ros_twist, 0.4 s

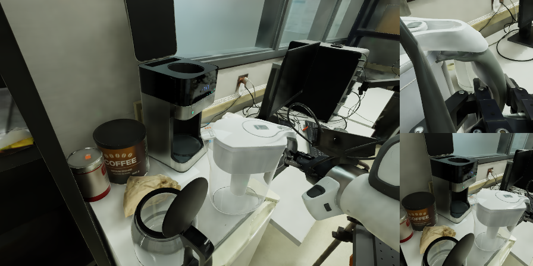R 458 4 191, 69 -66 -30, -72 -67 -16, 23. Camera 430 520 523, 46 -70 -55, -80 -59 8

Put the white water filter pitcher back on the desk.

twist: {linear: {x: -0.029, y: -0.127, z: -0.007}, angular: {x: 0.00, y: 0.00, z: -0.21}}
gripper: {position: 0.000}
